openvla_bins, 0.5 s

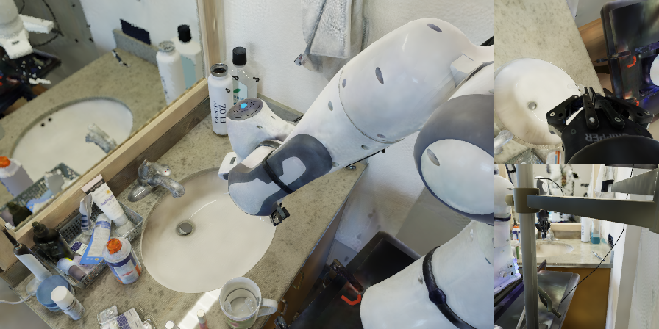R 68 131 934, 22 67 71, 47 56 -68, 9. Camera 942, 0 -64 -77

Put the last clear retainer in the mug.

112 161 83 115 89 125 1
